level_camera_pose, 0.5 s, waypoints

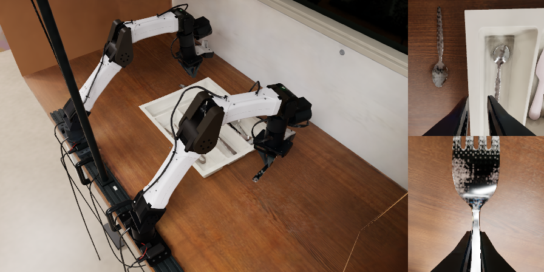R 187 874 780, -5 100 -5, 81 1 -59, 9. L -60 875 1259, 9 99 6, 56 -1 -83, 20. Camera 987, -1 70 72, 100 1 0
R547718445495600495581501441009 L485719565509599506556499417020

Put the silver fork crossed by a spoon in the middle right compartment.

R535712461499600500599501484005 L483714576518598512552501415019
